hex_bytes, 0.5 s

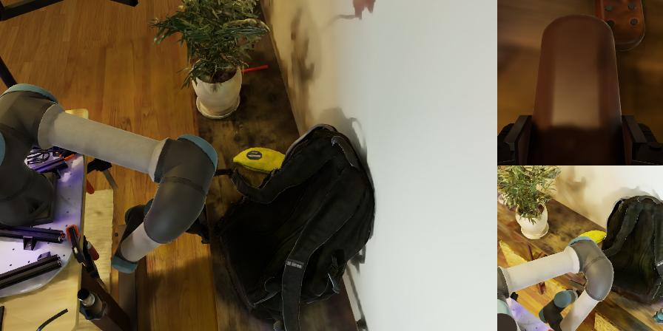R -122 1254 580, 57 81 14, 32 -6 -94, 46. Camera 1333, 0 82 57, 100 0 0

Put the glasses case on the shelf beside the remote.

81798F7585D6A807A2EDB
